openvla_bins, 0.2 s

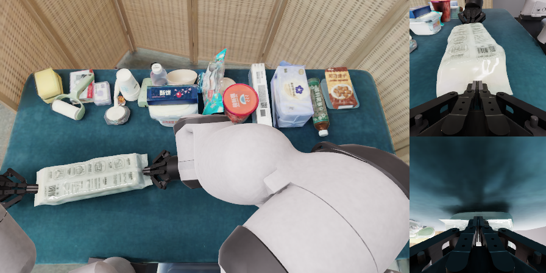R -185 114 826, -85 16 51, -5 93 -36, 2. L -530 163 783, 91 8 42, 7 94 -34, 1. Camera 849, 1 -36 -93

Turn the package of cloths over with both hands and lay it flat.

132 132 110 104 114 134 1 134 119 123 106 136 128 0
